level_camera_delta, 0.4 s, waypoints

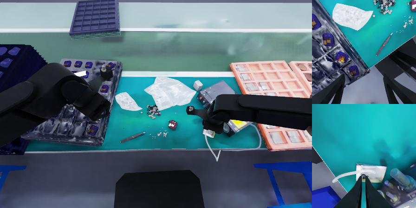R 218 549 209, 1 100 0, 34 0 94, 5. L -183 401 215, 10 98 14, 79 0 -61, 63. Base. Camera 603, 0 87 50, 100 -1 0

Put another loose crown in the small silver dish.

R517510492501505501497 L500500500500500500499 B500500499
